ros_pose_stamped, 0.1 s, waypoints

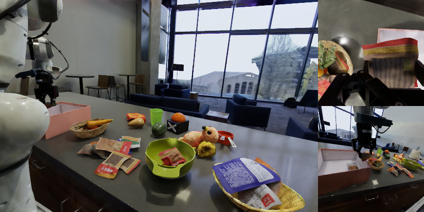R 363 415 169, -9 -19 -98, -13 97 -18, 71. Camera -127 -444 382, 89 39 -23, 41 -91 4
pose: {position: {x: 0.3631, y: 0.4154, z: 0.1686}, orientation: {x: 0.060, y: -0.992, z: 0.095, w: 0.050}}
gripper: {position: 0.0706}

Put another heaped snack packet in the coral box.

pose: {position: {x: 0.3672, y: 0.4613, z: 0.1270}, orientation: {x: 0.057, y: -0.991, z: 0.101, w: 0.066}}
gripper: {position: 0.0697}
